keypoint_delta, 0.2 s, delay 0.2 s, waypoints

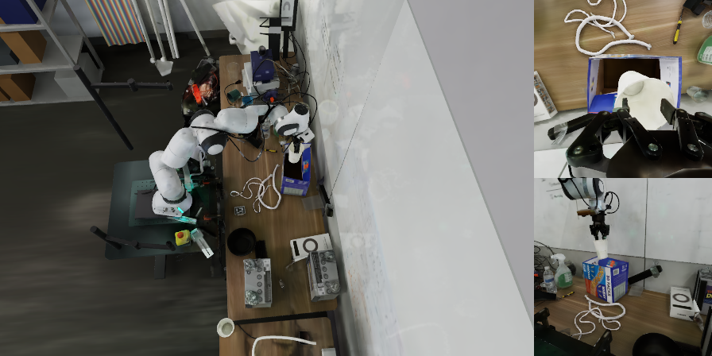R 153 1692 1045, 0 100 -1, 8 1 100, 55. Camera 2053, -1 89 45, 100 1 0

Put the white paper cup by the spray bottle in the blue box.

R494495495502502498498500507
